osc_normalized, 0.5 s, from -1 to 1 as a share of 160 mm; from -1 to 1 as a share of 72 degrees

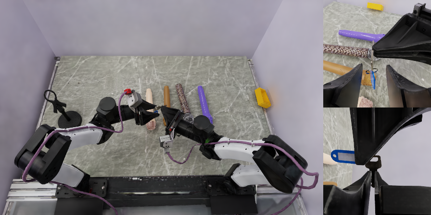R 262 -24 201, 49 87 -7, 8 3 100, 6. L 267 9 194, 30 -96 0, -95 -30 6, 37. Camera -181 9 964, 51 -3 -86, -2 -100 3

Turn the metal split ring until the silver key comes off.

[0.001, 0.000, 0.018, 0.004, -0.004, 0.000, 1.00, -0.007, -0.005, -0.014, 0.111, -0.316, -0.001, 0.15]
